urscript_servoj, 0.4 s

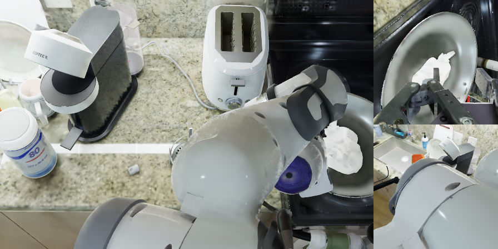R joints -8 26 -18 -109 139 182 -37, 582 -362 210, 58 -40 -71, 59 -40 71, 52. Camera 138 -52 1047, 50 -2 -87, -3 -100 0
servoj([-0.1438, 0.4555, -0.3062, -1.9017, 2.4202, 3.1851, -0.6460])
rq_move(104)

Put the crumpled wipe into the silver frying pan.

halt
